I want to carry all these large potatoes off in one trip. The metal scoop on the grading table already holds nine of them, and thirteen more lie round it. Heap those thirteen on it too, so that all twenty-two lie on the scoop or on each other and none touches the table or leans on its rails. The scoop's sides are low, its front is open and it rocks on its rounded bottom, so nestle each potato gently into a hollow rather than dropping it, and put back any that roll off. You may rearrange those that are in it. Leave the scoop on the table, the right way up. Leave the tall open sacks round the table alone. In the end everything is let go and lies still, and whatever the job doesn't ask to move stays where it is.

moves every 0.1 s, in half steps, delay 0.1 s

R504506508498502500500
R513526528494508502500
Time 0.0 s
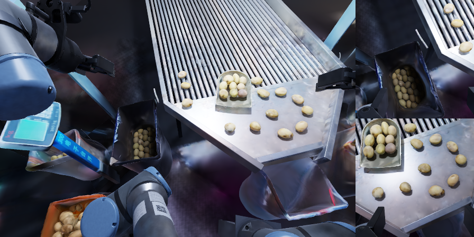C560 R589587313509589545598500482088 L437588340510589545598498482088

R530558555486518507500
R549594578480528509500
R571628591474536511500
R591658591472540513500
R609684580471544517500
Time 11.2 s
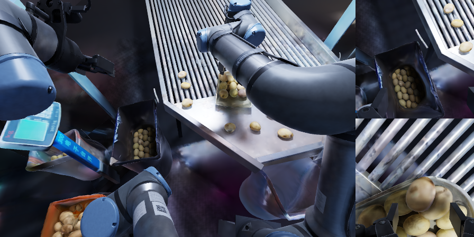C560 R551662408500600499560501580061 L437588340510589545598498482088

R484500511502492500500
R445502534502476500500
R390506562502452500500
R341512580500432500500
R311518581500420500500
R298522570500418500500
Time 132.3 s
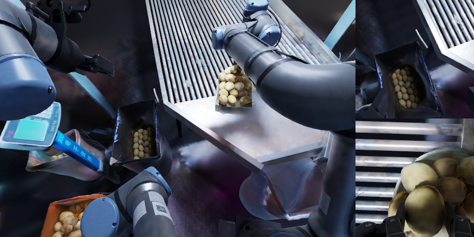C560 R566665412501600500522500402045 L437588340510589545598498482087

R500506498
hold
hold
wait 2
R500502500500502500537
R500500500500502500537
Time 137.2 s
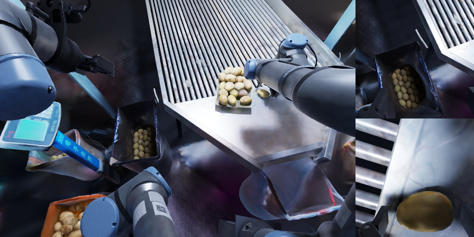C560 R602687386500600500547500412081 L437588340510589545598498482087

R500500502500498500460
R500498500500500500460
R500486500500500500460
R500476500500500500460
R500464502500500500460
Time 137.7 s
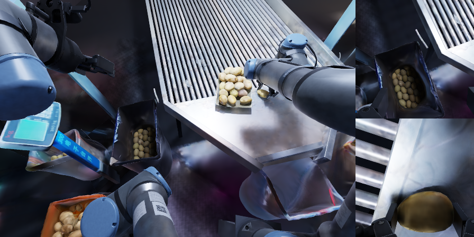C560 R602687386500600500548500412063 L437588340510589545598498482087

R500462502
R500460504
R500462502
R500462502
R500462502
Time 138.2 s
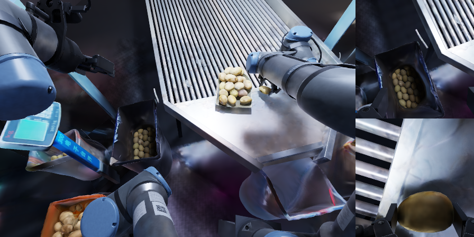C560 R602679386500600499548499412063 L437588340510589545598498482087

R500460502502496500490
R500460502502490500490
R500462502502486500490
R500462502502486500490
R500462502500486500490
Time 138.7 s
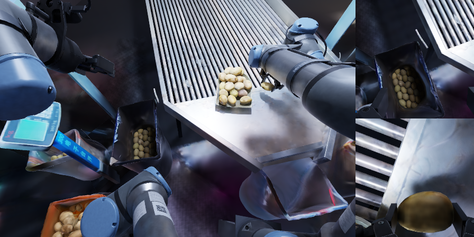C560 R602672386500600500553500415063 L437588340510589545598498482087

R500462502500486500490
R500474504500490500490
R500484502
R500494502
R500494500
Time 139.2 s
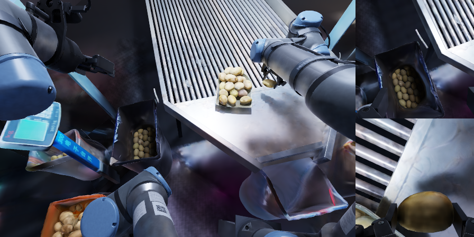C560 R602667386500600499559500419063 L437588340510589545598498482087

R500494502
R500494502
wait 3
R450494492502484500490
R347486468502446500490
R261480437502412500490
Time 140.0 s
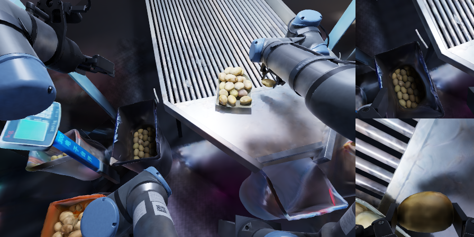C560 R597666385500600500564500423063 L437588340510589545598498482087

R285484430500416500490
R388494458500454500490
R471500487500488500490
hold
hold
